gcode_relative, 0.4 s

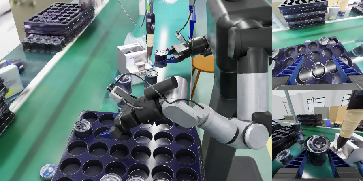R 265 -230 193, 93 32 -17, 32 -95 -1, 63. L 446 319 220, 80 -22 -56, -28 -96 -3, 103. Camera 295 987 838, 6 -82 -57, -100 -8 0

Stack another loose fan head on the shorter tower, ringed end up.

T1 G91 G1 X36.0 Y32.8 Z3.8 A-0.9 B0.7 C9.5 S21.6
